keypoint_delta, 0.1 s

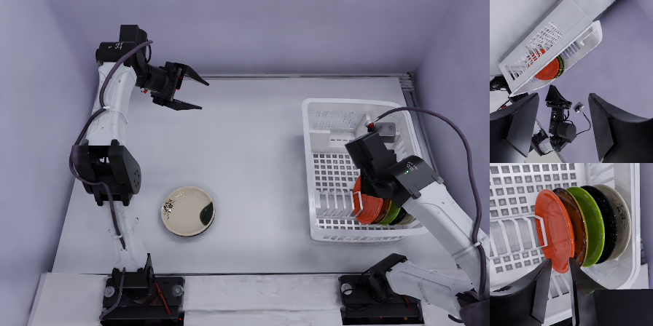R 323 760 383, 33 74 59, 94 -29 -17, 22. L -117 682 594, 68 69 24, 31 -57 76, 55. Camera 968, 0 87 50, 100 0 0

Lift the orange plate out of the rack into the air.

R505509495506503497513496496 L500500500499503497501498503
